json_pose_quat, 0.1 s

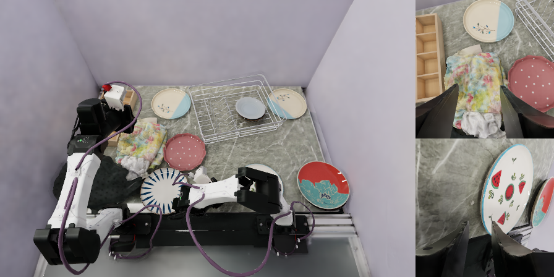R 115 -89 64, 64 -47 -61, 27 -60 75, 30. L 326 281 280, 87 -23 -43, -26 -97 0, 54. Camera -174 3 955, 52 -2 -85, -1 -100 2
{"right": {"position": [0.115, -0.089, 0.064], "rotation": [0.356, 0.857, 0.267, 0.260], "gripper": 0.030}, "left": {"position": [0.326, 0.281, 0.280], "rotation": [0.069, 0.839, -0.111, 0.528], "gripper": 0.054}}

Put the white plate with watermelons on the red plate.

{"right": {"position": [0.112, -0.111, 0.054], "rotation": [0.372, 0.858, 0.264, 0.238], "gripper": 0.031}, "left": {"position": [0.327, 0.281, 0.280], "rotation": [0.070, 0.839, -0.111, 0.528]}}
